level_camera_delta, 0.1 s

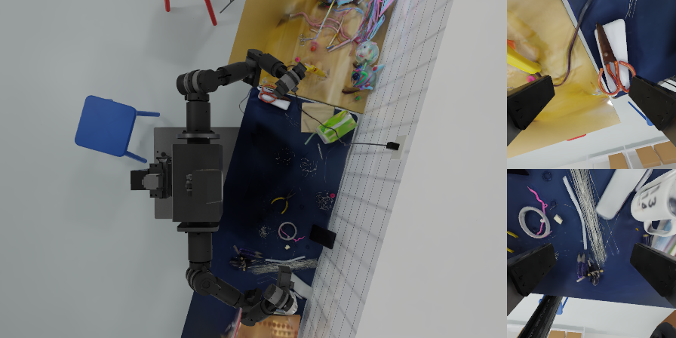R 157 1808 -538, -1 100 3, -15 3 -99, 86. L 182 1862 330, -8 100 2, -67 -4 -74, 86. Camera 1990, 2 100 -3, 100 -2 0

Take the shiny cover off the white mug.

R533500435499521500500 L498501501500500500500
